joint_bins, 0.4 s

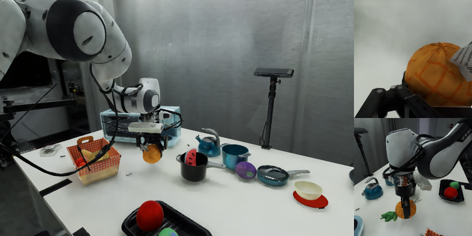R joints 4 38 19 -98 -14 132 -1, 623 237 66, -3 2 -100, -49 87 3, 76. Camera 116 -404 468, 70 66 -27, 67 -74 -5

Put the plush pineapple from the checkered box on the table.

130 133 125 129 127 132 129 105
